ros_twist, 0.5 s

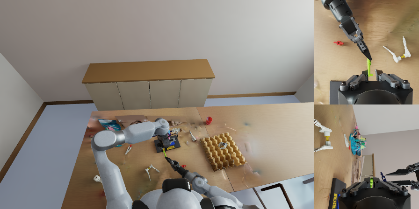R 385 -8 165, 71 69 -9, 11 2 99, 7. L 416 6 211, -11 -5 -99, -26 96 -2, 18. Camera -54 53 1290, 66 -1 -75, -4 -100 -2

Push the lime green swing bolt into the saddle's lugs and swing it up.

right_twist: {linear: {x: 0.110, y: -0.074, z: 0.064}, angular: {x: 0.02, y: -0.11, z: -0.05}}
right_gripper: {position: 0.000}
left_twist: {linear: {x: -0.023, y: 0.115, z: 0.006}, angular: {x: -0.17, y: 0.00, z: 0.38}}
left_gripper: {position: 0.018}
